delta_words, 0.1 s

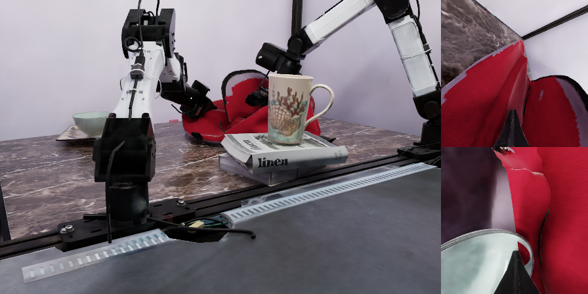R 131 223 1163, -40 91 8, -62 -33 71, 0. L -24 183 1202, 64 36 68, 50 -87 -1, 0. Camera 269, 0 25 97, 100 1 0

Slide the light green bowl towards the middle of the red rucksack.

R left 2 up 4 away 1 tipleft 1 L right 1 up 3 tipaway 0
